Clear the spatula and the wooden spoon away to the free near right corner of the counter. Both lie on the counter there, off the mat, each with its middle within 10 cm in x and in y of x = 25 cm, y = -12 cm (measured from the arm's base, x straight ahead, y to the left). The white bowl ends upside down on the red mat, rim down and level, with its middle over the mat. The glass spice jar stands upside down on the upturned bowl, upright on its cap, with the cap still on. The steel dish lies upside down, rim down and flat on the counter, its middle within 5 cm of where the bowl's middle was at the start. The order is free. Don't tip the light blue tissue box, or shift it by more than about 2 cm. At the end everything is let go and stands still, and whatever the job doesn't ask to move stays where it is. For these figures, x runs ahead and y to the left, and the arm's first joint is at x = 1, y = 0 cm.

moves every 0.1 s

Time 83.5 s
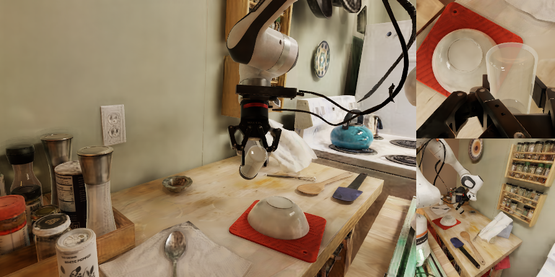C514 R533555398495585448400498506050e601433355

R519483473467501503490
R517483473467502504490
R516481474468503505490
R516481474468503505490
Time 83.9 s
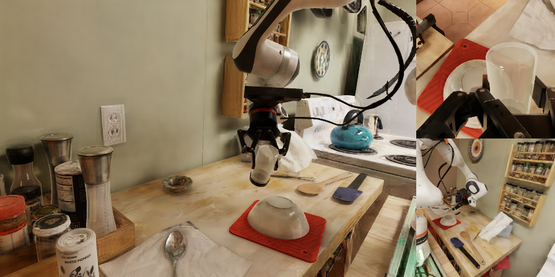C514 R538554392493570429400499509050e599432366

R515481475469503504490
R515481476469503504490
R514487479472503504490
R513493483475502504490
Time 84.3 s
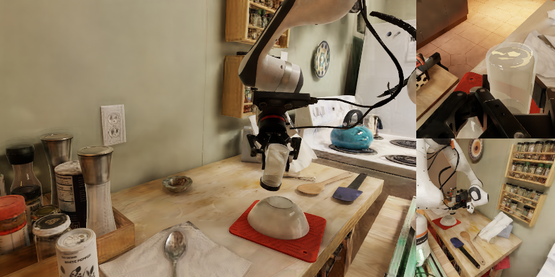C514 R543551385486544411401500515050e594435374

R511497486479501503490
R507497490484500503490
R504497493489499503490
R501496496493499503490
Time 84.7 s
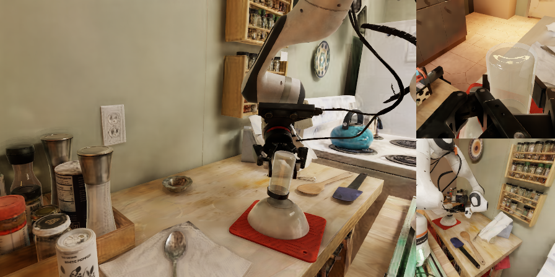C514 R546555382484533407402502518050e587440377

R499495497494498503490
R498494498494498503490
R498494498494498503490
R498492499495498503490
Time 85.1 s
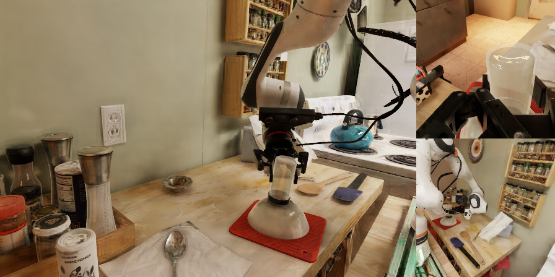C514 R547557382484532407402502518050e585442377

R497490500495498503490
R497488500495498503490
R497488500496498503490
R497488500496499504490
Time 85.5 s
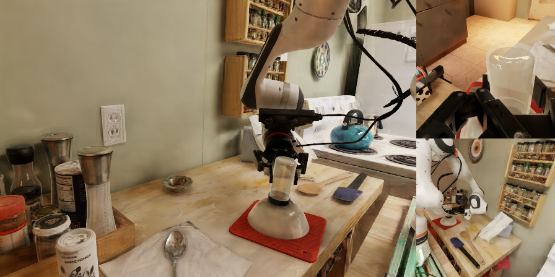C514 R547557382484531406402502517050e584443377

R497488500496499504490
R498489500496499503490e497503500
R498492501497499502490
R499496501
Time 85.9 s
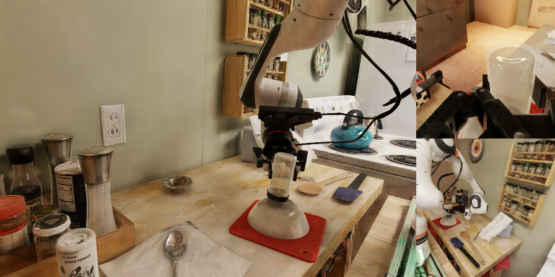C514 R546555382484528405401500517050e583443378

hold
hold
hold
hold
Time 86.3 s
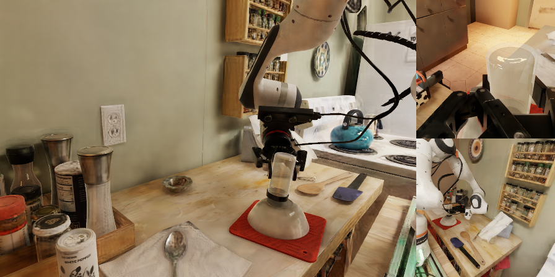C514 R546555382485527405401500516050e582444378

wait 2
R501500500500500498490
R502501500
R503504499500500495490
R504506499499500493490
R503508499499500493490
R502510499499500494490
